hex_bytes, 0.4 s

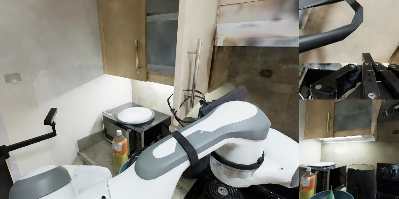R 197 220 577, -26 -3 97, 86 -46 21, 0. Camera 836, 0 33 94, 100 0 0

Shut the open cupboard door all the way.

88270B91C7B874675BFFE
